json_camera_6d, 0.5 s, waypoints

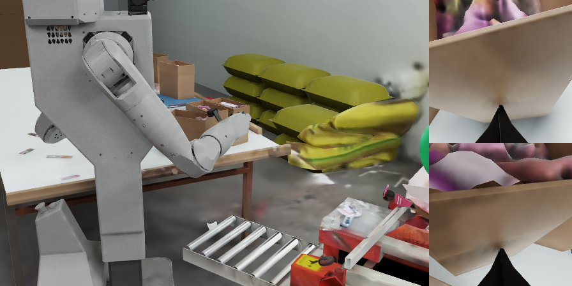R -10 -31 2235, -55 27 79, 66 -44 61, 0. L -215 -64 2322, 78 63 -4, -44 51 -74, 0. Camera 839, 0 -94 -34
{"right": {"position": [-0.010, -0.031, 2.235], "rotation": [-0.513, -0.856, -0.068, 0.660, -0.444, 0.607], "gripper": 0.000}, "left": {"position": [-0.215, -0.064, 2.322], "rotation": [0.441, -0.594, -0.672, -0.444, 0.506, -0.739], "gripper": 0.000}}

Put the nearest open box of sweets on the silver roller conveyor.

{"right": {"position": [-0.040, -0.085, 2.207], "rotation": [-0.505, -0.854, -0.127, 0.618, -0.460, 0.637], "gripper": 0.000}, "left": {"position": [-0.199, -0.111, 2.276], "rotation": [0.388, -0.608, -0.693, -0.458, 0.525, -0.717], "gripper": 0.000}}
